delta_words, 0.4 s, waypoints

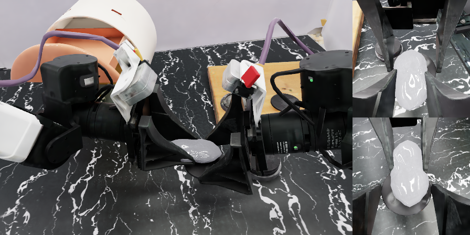R 32 323 255, -94 28 18, 19 1 98, 69. L 1 308 263, 99 10 -13, -13 3 -99, 37. Camera 433, -4 68 73, 100 6 0

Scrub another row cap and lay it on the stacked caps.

R left 1 up 1 near 1 tipaway 0 close 14 L left 2 down 12 near 4 tipnear 2 tipleft 1 close 13
